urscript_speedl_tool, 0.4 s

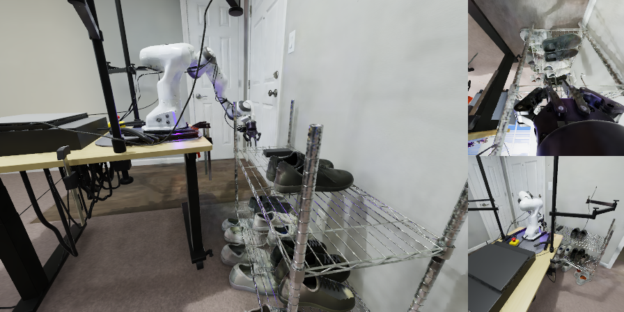R 135 348 1246, 7 79 -61, 99 1 13, 31. Camera 217, 0 33 94, 100 1 0

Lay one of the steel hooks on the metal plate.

speedl(in_tool([-0.002, 0.002, 0.077, 0.00, 0.00, 0.00]), a=5)
rq_move(161)
